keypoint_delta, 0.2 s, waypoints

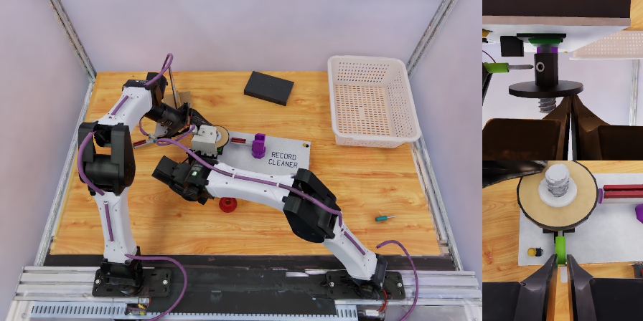R -86 846 489, 18 43 88, 98 -2 -19, 10. L -98 829 587, 73 69 0, 2 -2 100, 0. Camera 974, 0 87 50, 100 0 0

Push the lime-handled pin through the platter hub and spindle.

R500501499509500499491500503 L490511491498504498498503498
